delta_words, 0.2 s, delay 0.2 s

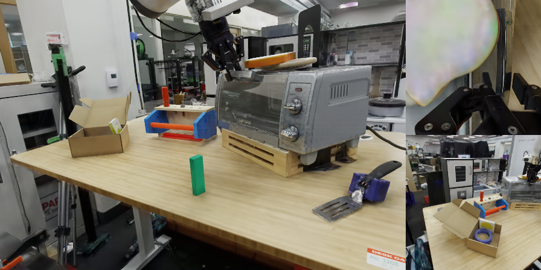R 85 49 744, 36 93 1, -83 32 -45, 30. Camera 296, -2 29 96, 100 7 0

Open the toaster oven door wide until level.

R left 39 down 9 near 22 tipaway 4 tipright 8 close 6
